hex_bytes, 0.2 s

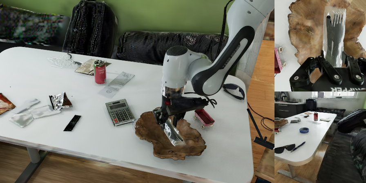R 134 788 831, -1 100 -3, -94 -2 -34, 50. Camera 872, 0 59 80, 100 -1 0

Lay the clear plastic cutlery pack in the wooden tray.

800800800800800800E5D
